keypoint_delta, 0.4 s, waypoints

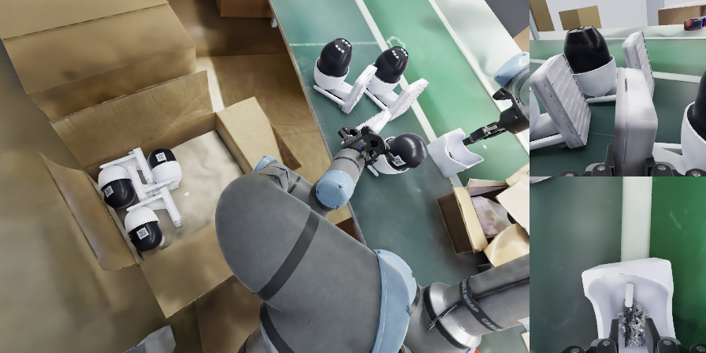R 812 619 441, -9 100 4, 95 7 31, 26. L 441 634 427, 57 35 75, 76 14 -64, 25. Camera 736, 19 91 38, 98 -21 0

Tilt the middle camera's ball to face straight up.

R461412462485495524471495533 L500504499481499516519506484
